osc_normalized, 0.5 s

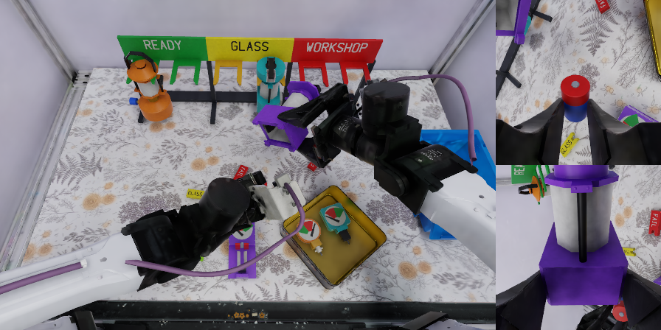R 363 -78 245, 71 53 -46, -24 -43 -87, 68. L 271 -6 173, 69 -56 -45, -72 -45 -53, 25. Camera 14 7 708, 50 0 -87, 1 -100 1

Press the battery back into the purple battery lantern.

[0.000, 0.000, 0.000, 0.000, 0.000, 0.000, 0.44, 0.143, -0.032, 0.142, 0.066, -0.554, -0.003, 1.00]
